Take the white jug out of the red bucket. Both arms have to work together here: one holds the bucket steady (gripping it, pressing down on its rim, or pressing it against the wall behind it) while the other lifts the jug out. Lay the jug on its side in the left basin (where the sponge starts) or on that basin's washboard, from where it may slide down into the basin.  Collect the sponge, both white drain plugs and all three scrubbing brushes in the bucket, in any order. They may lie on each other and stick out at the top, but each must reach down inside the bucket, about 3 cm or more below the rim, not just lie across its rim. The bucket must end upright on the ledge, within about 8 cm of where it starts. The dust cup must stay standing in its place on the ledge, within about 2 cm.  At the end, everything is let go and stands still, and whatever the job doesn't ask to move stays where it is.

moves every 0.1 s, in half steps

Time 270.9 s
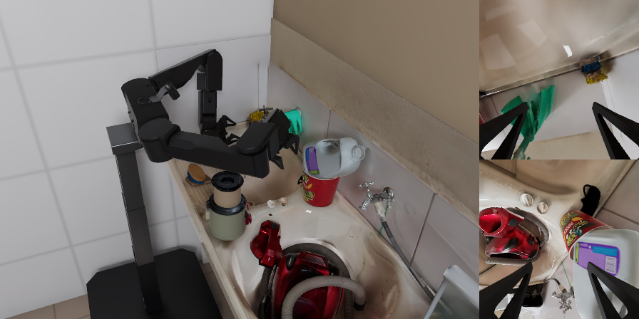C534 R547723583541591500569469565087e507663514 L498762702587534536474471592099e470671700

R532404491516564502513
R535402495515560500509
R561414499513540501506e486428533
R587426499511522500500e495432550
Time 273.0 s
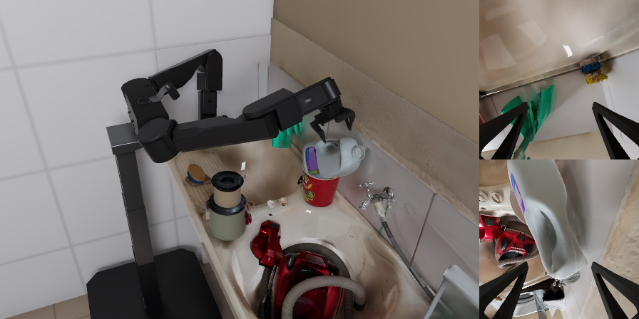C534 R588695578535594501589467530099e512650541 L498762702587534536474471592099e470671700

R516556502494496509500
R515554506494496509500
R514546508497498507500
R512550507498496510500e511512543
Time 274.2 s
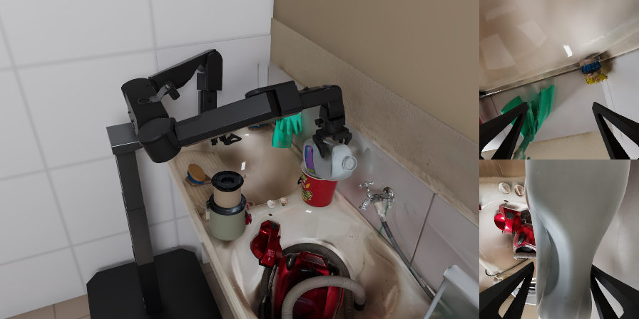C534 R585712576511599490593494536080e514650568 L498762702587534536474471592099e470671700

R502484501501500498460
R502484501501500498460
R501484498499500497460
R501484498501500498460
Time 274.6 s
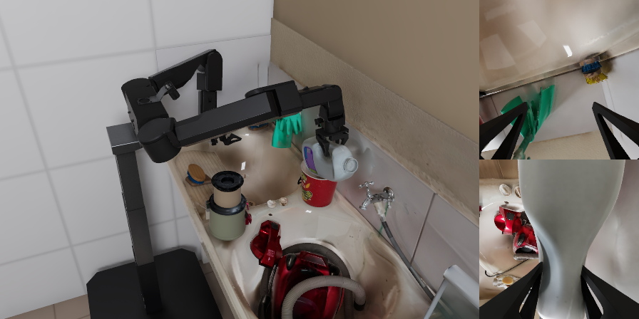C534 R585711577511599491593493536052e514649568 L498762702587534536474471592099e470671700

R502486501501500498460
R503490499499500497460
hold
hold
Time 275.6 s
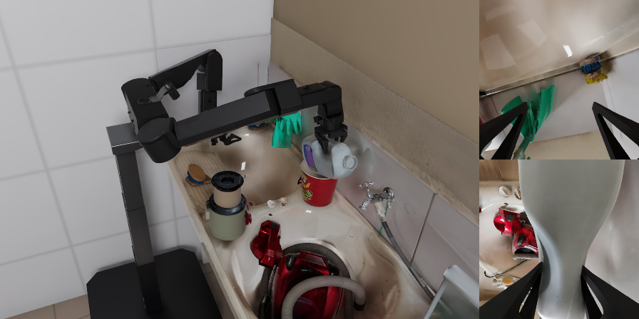C534 R584710578513599490593491537052e513647565 L498762702587534536474471592099e470671700

R470500483
R469506487
R468510500
R466508510
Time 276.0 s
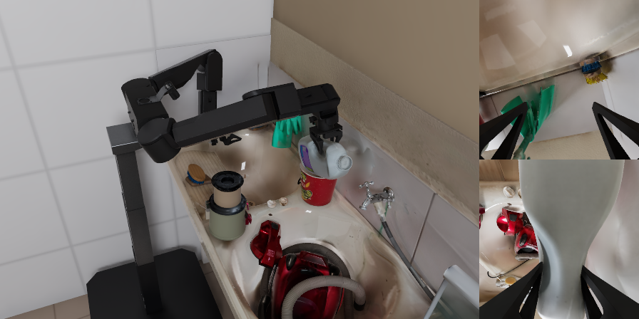C534 R579709576514598490593490535052e512644554 L498762702587534536474471592099e470671700

R466508514
R465510516500496504490
R477510508
R487508501
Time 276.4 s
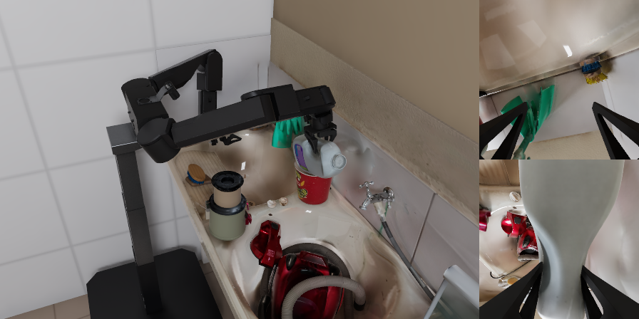C534 R575710578514599490593491536052e510643550 L498762702587534536474471592099e470671700

R496506500
R496506500
R496506500
R496506500
R496504500
R498504499
R498504499
R498504499
R498504499
hold
R488504497
R477502493
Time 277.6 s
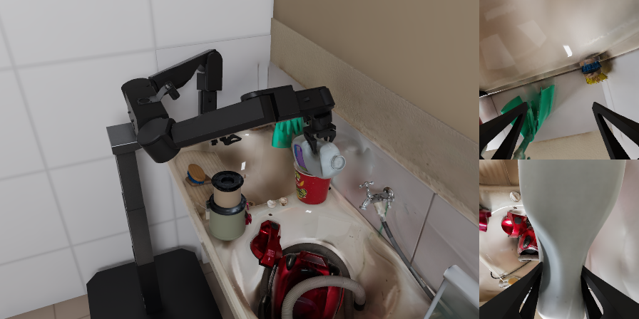C534 R574710578514599490593491535052e510643548 L498762702587534536474471592099e470671700

R467504491
R465504495
R476504501e497506471
R486504503e502510484
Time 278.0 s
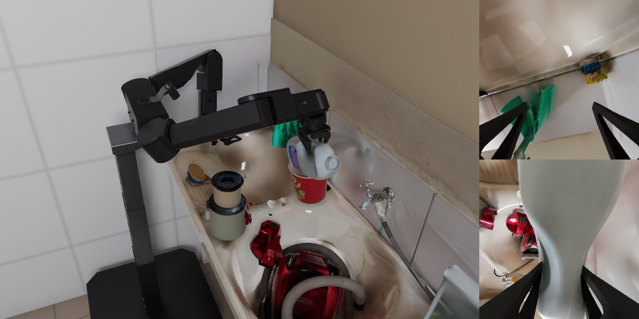C534 R569709576514599490593491536052e508642542 L498762702587534536474471592099e470671700

R498506506
R501508503
R499508502
R500508500
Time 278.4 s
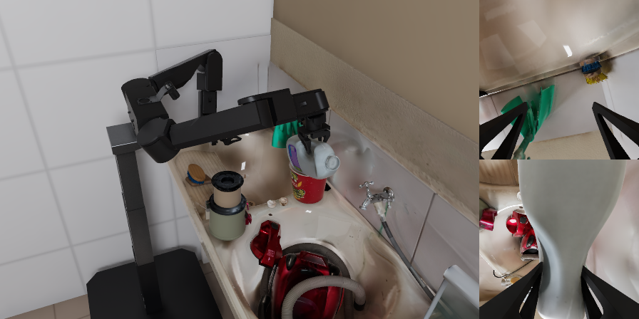C534 R569709576514599490593491537052e508642541 L498762702587534536474471592099e470671700

R500508500
R500508500
R500506500
hold
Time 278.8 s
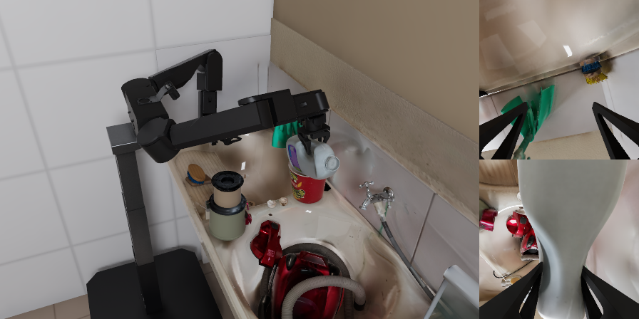C534 R569710576513599491593491537052e508642541 L498762702587534536474471592099e470671700

hold
hold
R499498502
R499494502
R500492500
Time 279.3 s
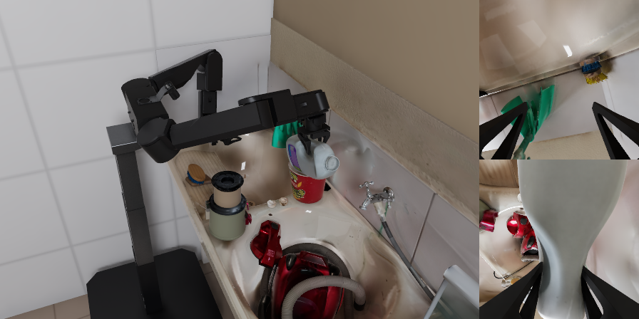C534 R568710577513599491593491536052e509643541 L498762702587534536474471592099e470671700

R501490498e506514485
R503490497e504514484
R504494502
R504492495
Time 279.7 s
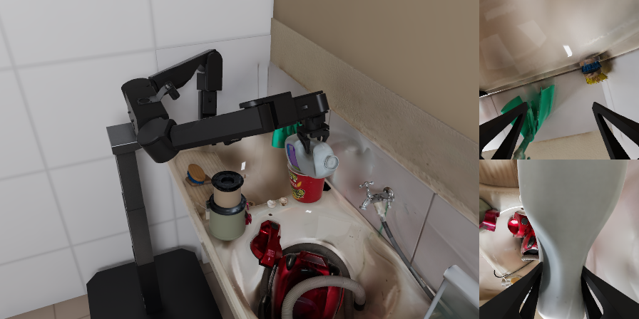C534 R568710578512599491592492538052e509644540 L498762702587534536474471592099e470671700

R504492495
R504492495
R504492495
R504492495
R502494494
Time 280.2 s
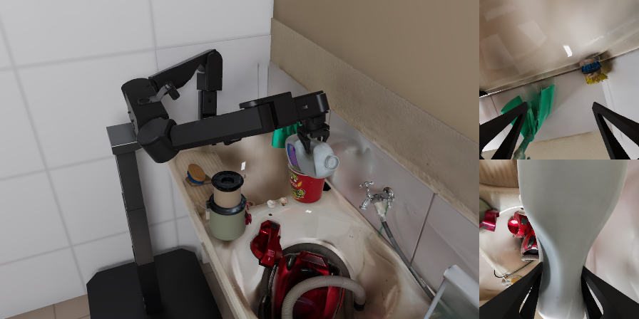C534 R568710577512599491593492537052e509644540 L498762702587534536474471592099e470671700

R502494496
R501494498
R500496500
hold
hold
R502496501
R502496501
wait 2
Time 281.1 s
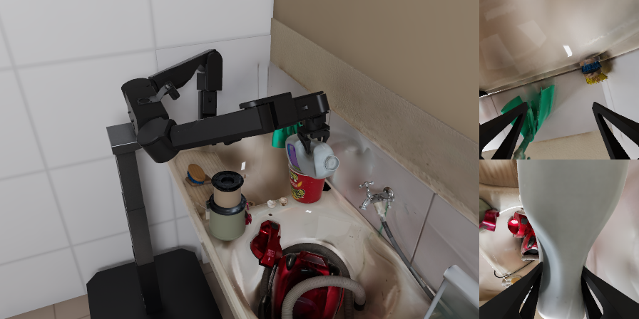C534 R568709577512599491593492537052e509645539 L498762702587534536474471592099e470671700

hold
hold
hold
hold
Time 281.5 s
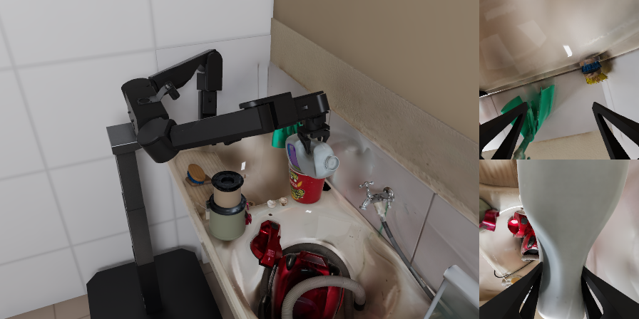C534 R568709577512599491593492537052e509644539 L498762702587534536474471592099e470671700

L505500493498502499500e501500498
L524502477492506499500e502498496
L550504451483512495500e506496491
L578498419473520491500e508496486
L596492392471530492500e511494479
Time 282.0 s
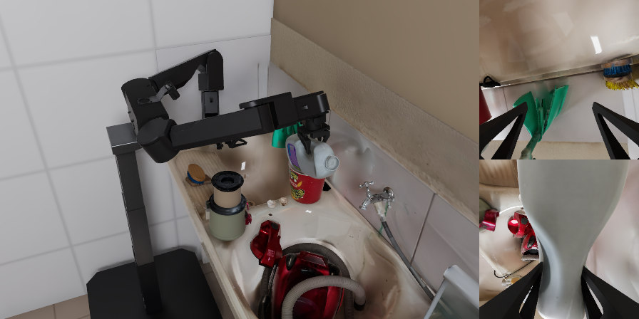C534 R568709577512599491593492537052e509644539 L508764690591537520484486598099e470670699

L605482370469536492500e512492475
L607470349469542492500e513494473
L603458332473550493500e514494471
L590448321476554495500e514494471
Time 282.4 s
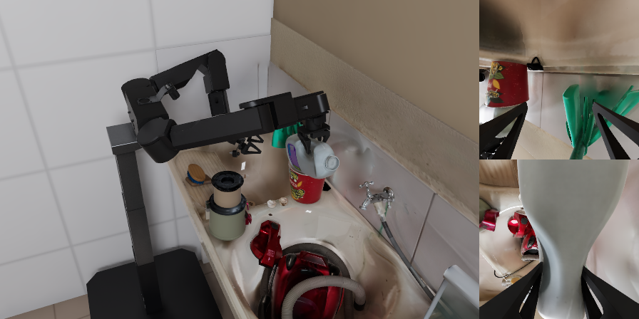C534 R568709577512599491593492537052e509644539 L527758657591536479520507598099e473668694

L574440323483556495500e514496471
L556434326491558494500e514498471
L541434342500556494500e513498473
L526436355506554491500e511500472
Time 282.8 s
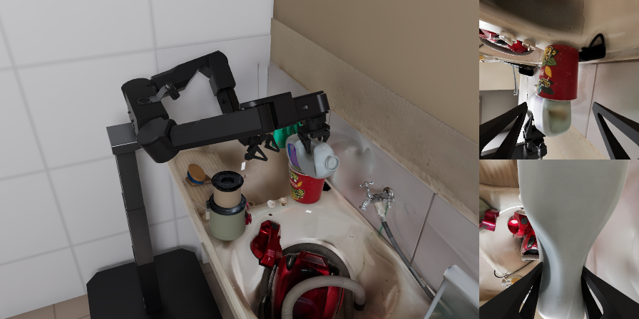C534 R568709577512599491593492537052e509644539 L536745622572534440561509579099e475667689

L519444378510546491500e511500474
L512452401515540491500e509502478
L509460424515534489500e508502481
L510468444515524491500e506502485
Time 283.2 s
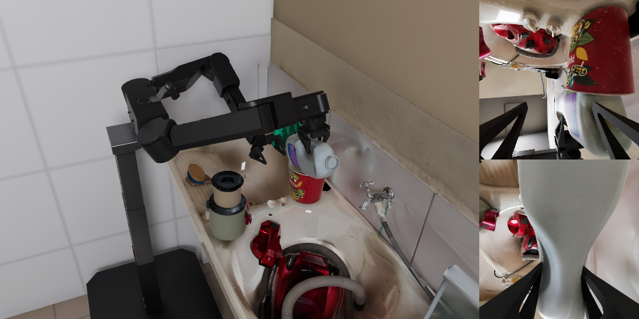C534 R568709577512599491593492537052e509644539 L536737603554539426582497558099e476666685

L509480461512516492500e505502487
L506486474504508495500e504504491
L502494486e502504494
R497504503 L500494485
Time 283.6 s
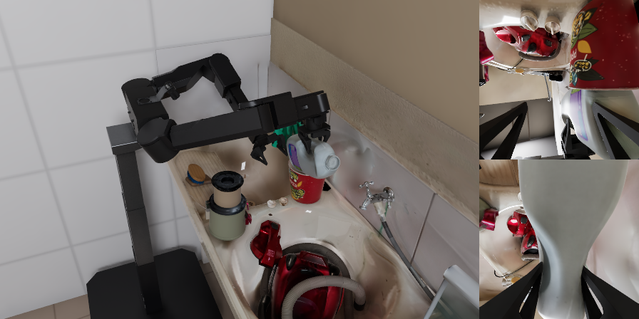C534 R569709576513599490593491536052e509644539 L537736600552542426584492554099e477666684

R497504503 L499494487
R497502501 L500494485
L499492487
L499492487
L499492487
L498492488
L497492490
L499496493
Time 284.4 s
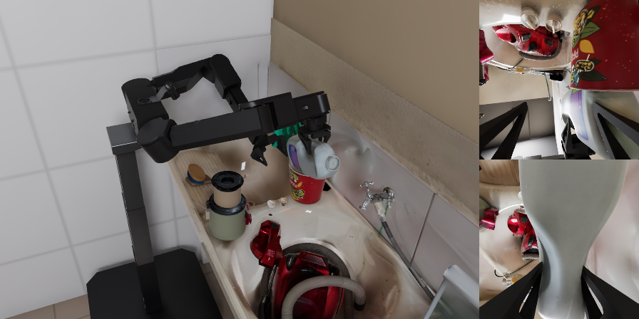C534 R569709575513599491593491536052e509644539 L537735599551541425584493553099e477667684

R498502504 L498498495
L499504502
L502510516
L502508516
L504506512
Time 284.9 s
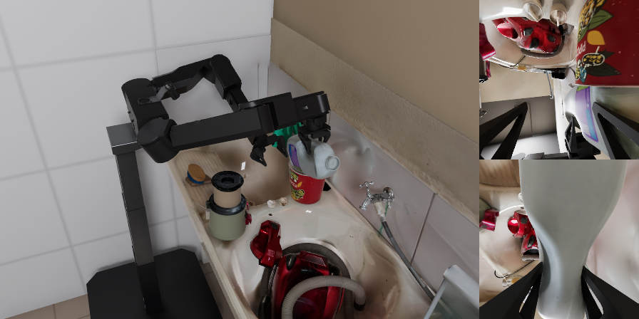C534 R569709576512599491593491536052e509644539 L536734596550540423585493552099e477667683

L504506512
L503504510
L500502504
hold
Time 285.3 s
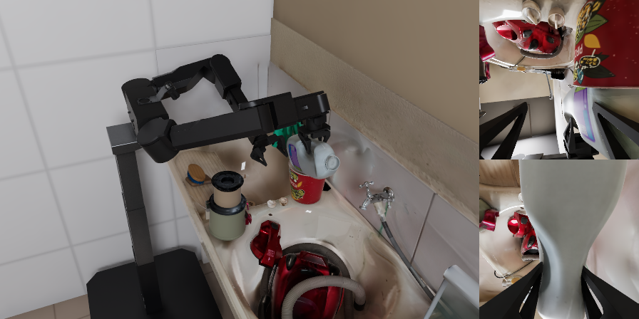C534 R568709576512599491593491536052e509644539 L537735598551540424585493552099e477667683

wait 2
L507506499
L512514496
L517518496
L515520495
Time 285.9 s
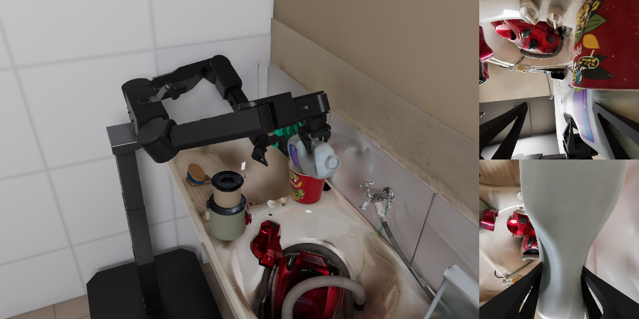C534 R569709576513599491593491535052e509644539 L538736597550540423585493552099e478668683

L512524498
L511522500
L510524502
L509516499
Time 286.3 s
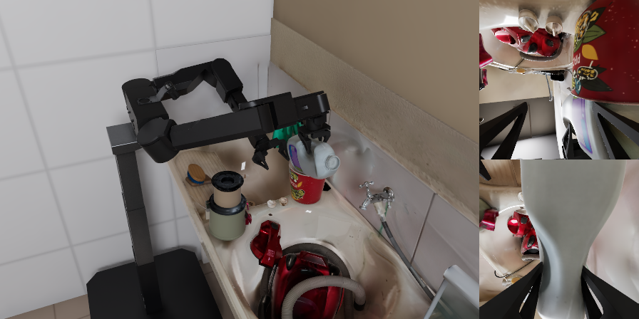C534 R569709576513599491593491536052e509644539 L539740598550540424585493552099e478671683

L505510498
L504508495
L502510494
L502508494
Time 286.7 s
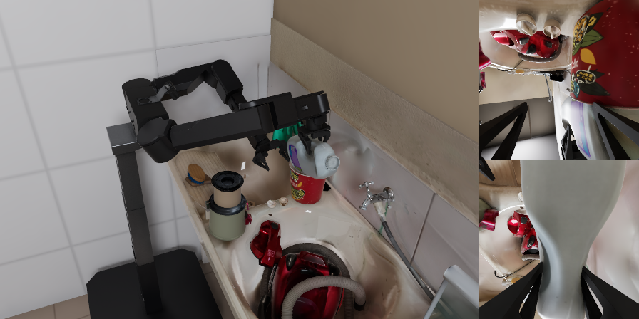C534 R569709576513599491593491536052e509644539 L539741598551540424585493553099e479673683

L500508494
L500506494
L500510494
L500508494
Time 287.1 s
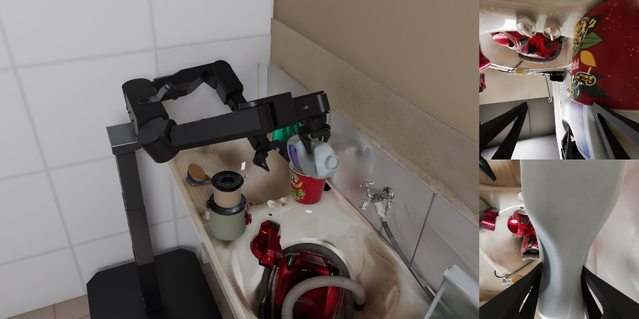C534 R569709576513599491593491536052e509644539 L539742598551540424585493553099e479673683

L500508494
L500506494
L501506492
L499508491e502496496
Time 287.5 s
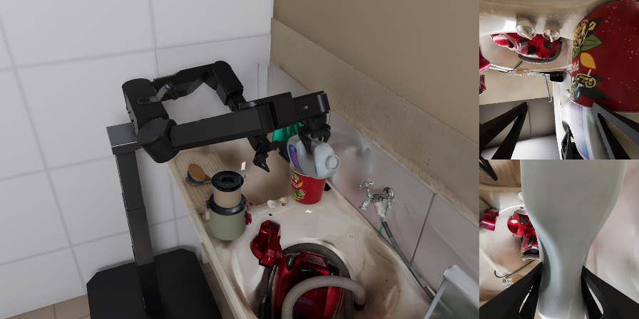C534 R569709576513599491593491536052e509644539 L540743599551541424584492553099e479674683

L499508493e500494496
L499506493e500490496
L499504493e500488496
L499504491e500488496
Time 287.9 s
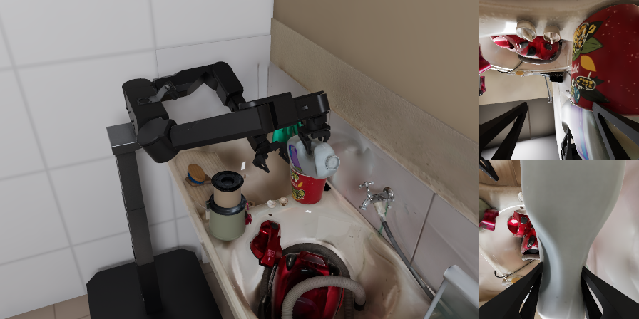C534 R569709576513599491593491536052e509644539 L539744599551541424584493553099e479675683

L499506491e500488496
L499506491e500486496
L499506493e500484496
L500506494e500482496
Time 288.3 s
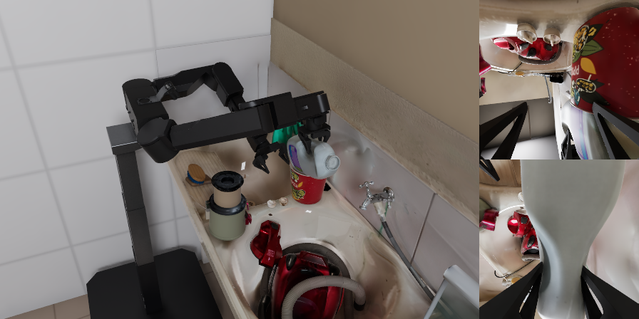C534 R569709576513599491593491536052e509644539 L539745599551541424584492553099e479676683

L499506493e500480496
L499506491e498480495
L499506491e498478495
L499506491e498478495
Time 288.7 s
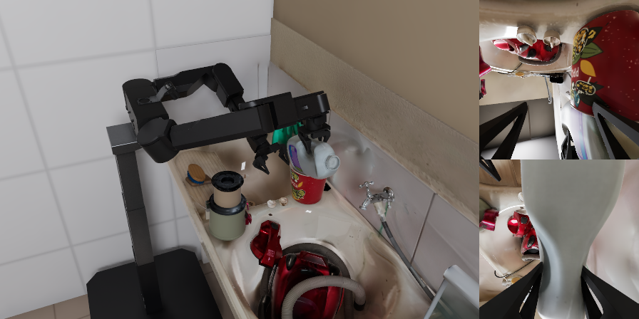C534 R569709576513599491593491536052e509644539 L540746599551541425584492553099e479677683

L499504491e498474495
L499504491e498472495
L499504491e498472495
L499504491e498470495
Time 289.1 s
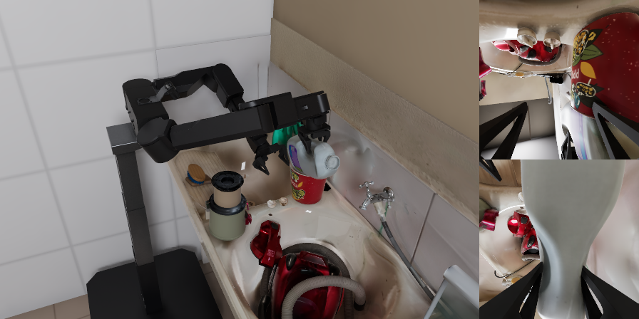C534 R569709576513599491593491536052e509644539 L539746599551541425584492553099e479677683

L499502491e498468495
L499502491e498468495
L499502491e498468495
L499502491e498468495
L499502491e498468495
L499500491e498466495
L500498494e497466497
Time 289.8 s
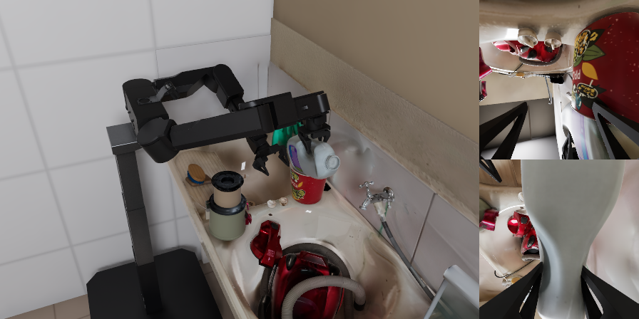C534 R569709576513599491593491536052e509644539 L539747598551541424585492553099e479678682

Le497466497
Le496466498
Le496466498
Le496466498
L495484502
L491466505503498499500
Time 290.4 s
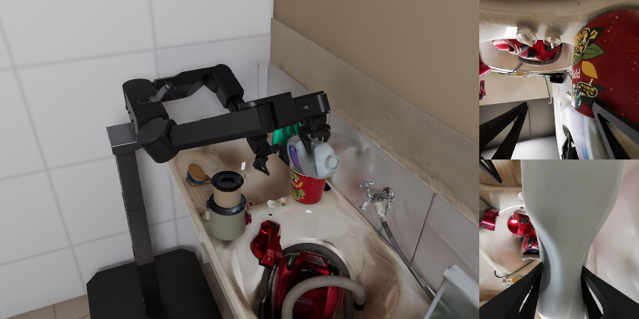C534 R569709576513599491593491536052e509644539 L540746598551541424584492553099e479678682

L497452507
L500442504
L518452509498496499500e494454493
L524468510498494499500e497466490
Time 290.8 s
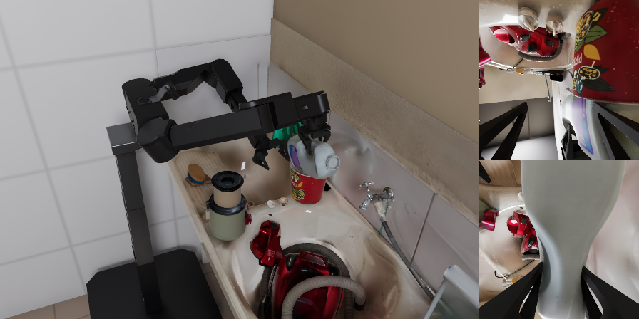C534 R569709576513599491593491536052e509644539 L539739597551542425584493553099e479672683

L533480509503492497500
L541488506502490496500
L536484506496492494500
R493504501 L530482510495492496500
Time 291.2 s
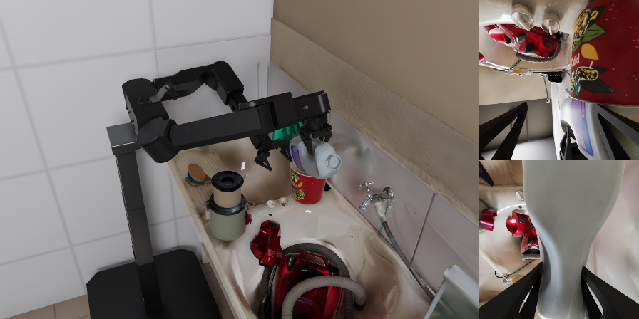C534 R570708575514599491593490534052e509644539 L541739596552542426583494555099e479674682

R492504503 L522484515500494496500
R493504501 L522482515500494496500
R493504501 L520484515500494496500
R493504501 L520482515500496496500
R493504501 L520482515500496496500
R493504501 L520482515500494496500
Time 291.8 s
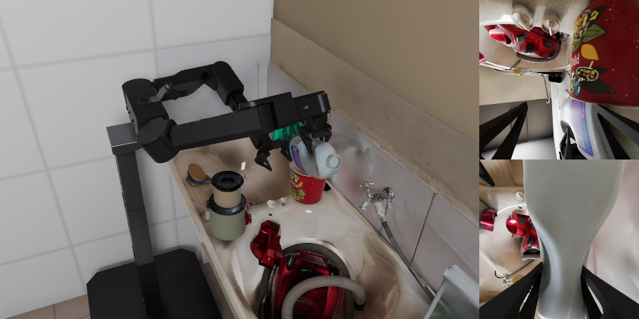C534 R570708576514599491593490534052e509644539 L541740596552543426583494555099e479674682

R493504501 L520482515500494496500
R493504501 L521482513500494496500
R493504501 L518486509500494496500
R493504501 L514492508500494496500
R493504501 L511496505
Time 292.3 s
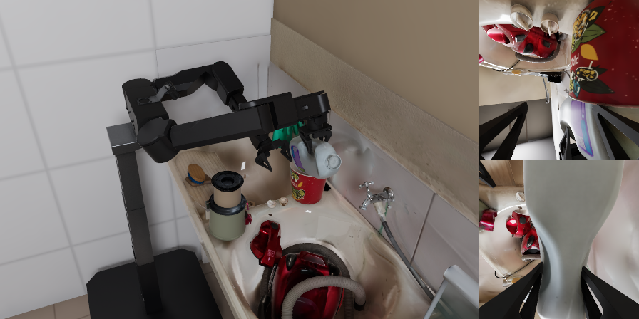C534 R570708576514599491593490534052e509644539 L542740596553542427583493556099e479674682

R493504501 L508500501
R493504501 L510498502
R493504501 L509498506
R492504503 L508498507
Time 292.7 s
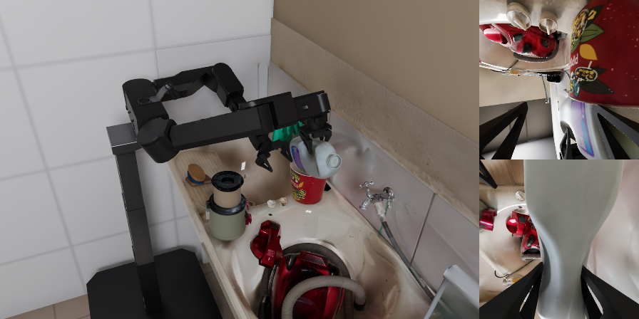C534 R570708575514599490593490534051e509644539 L542740596554542427582492556099e479676683

R493504501 L508500507
R492504503 L508498507
R492504503 L508500507
R492504503 L508500507
R492504503 L508500507
R492504503 L508500507
R492506503 L508502507
R492504503 L508502507
R492506503 L508502507
R492506503 L507502509
R492506503 L507502509
R492506503 L507502509
R493506501 L507502509
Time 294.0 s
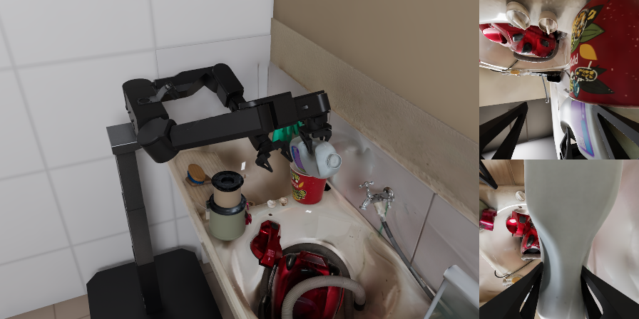C534 R570708575514599490593490534051e509644539 L542740595554541427582492556099e479677683

R496482498503496503490 L507504509
R498460495507496505490 L507504509
R499438493509498504490 L511504511
R505422489511502500490e487478501 L512504513
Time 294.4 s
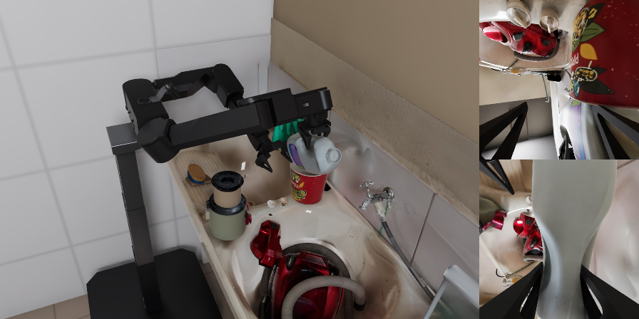C534 R566702576507600496592495539051e508642540 L543740595555540427582492556099e479677683

R502410484513504499490e480470501 L510504513
R503408477514506497490 L500504504
R507432477505508493490 L497504501
R511474483502508494490 L496506498
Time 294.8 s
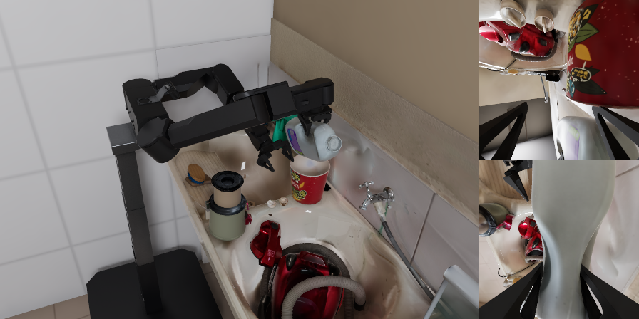C534 R565689574507600503592492539051e505638540 L544740596555540427582491557099e479677683

R508494490 L496508498
R507496492 L498510499
R507496492 L500510500
R507496492 L500510500
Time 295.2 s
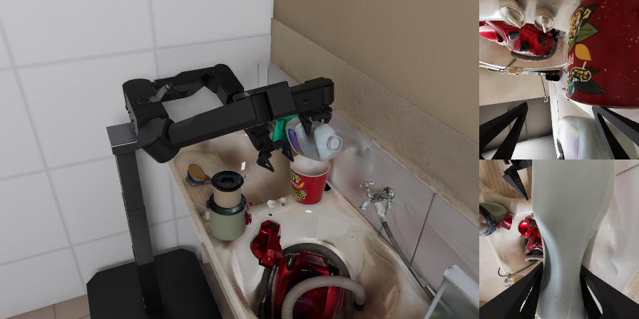C534 R565688574507600504592492538051e505638540 L544740596556540427582491557099e479677683

R507496494 L500510500
R504498495 L500512500
L500512500
L500512500
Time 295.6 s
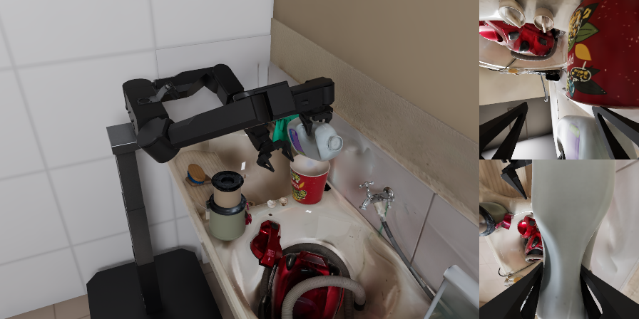C534 R566688574508600503592492537051e505638540 L544740596556539427582491557099e479677683

L500510500
L496492505
L496476505
L469470513502502501500
L443466522498506499500e481444527
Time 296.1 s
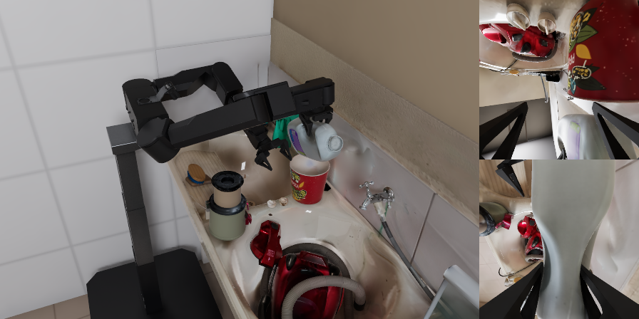C534 R566688573508600503592492537051e505638539 L540738598555540427582492557099e478674685

L403474515498518499500e475440531
L379488507504526500500
L411494496501520503500
L462498498499508502500
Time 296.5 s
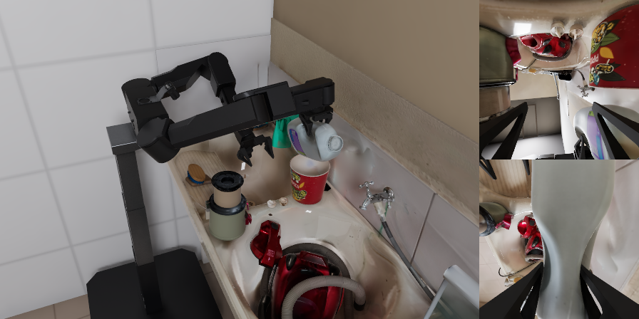C534 R566688573508600503593492537051e505638539 L522737599545542421588493547099e474667690

L498494499
L503494499
L503494499
L503494499
L503494499
L502496501
L502496501
L500496500
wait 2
L501500503e500498500
L500508506500496506500e501498498
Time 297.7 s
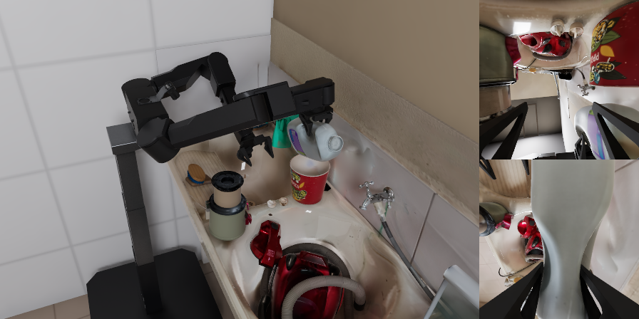C534 R566688573508600503593492537050e505638539 L522736599545541421588493547099e474667690

L497520514499494513500e502498496
L491536522498490516500e502498494
L490546530498486521500e503498493
L487556538500484526500e504496491
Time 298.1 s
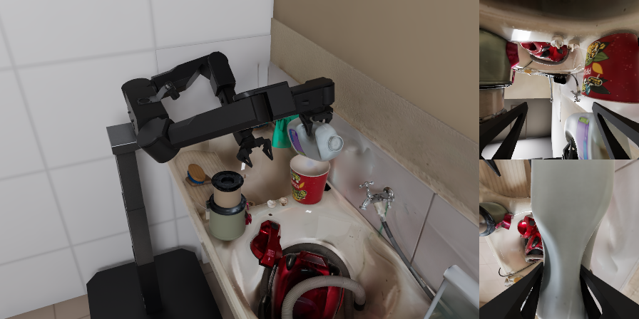C534 R566688573508600503593492537050e505638539 L523743604548545424583504555099e475666689

L486558544498480527500e505494489
L487562553499476530500e505496487
L483568562501474530500e506496485
L485568569499468530500e507496483
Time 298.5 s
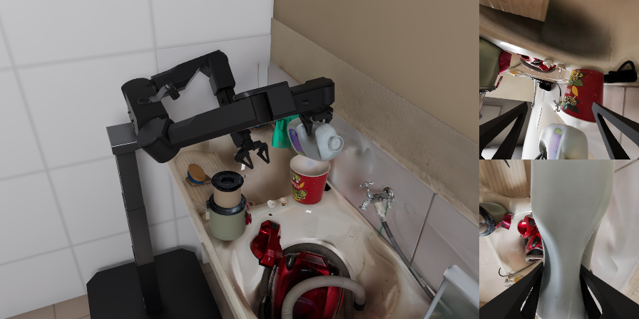C534 R566688573508600503593492537050e505638539 L522754617553553433567522571099e475665688

L484568582501462529500e507496483
L484568593505460526500e505496483
L484564604505456526500e505496483
L485560617508452523500e505496483
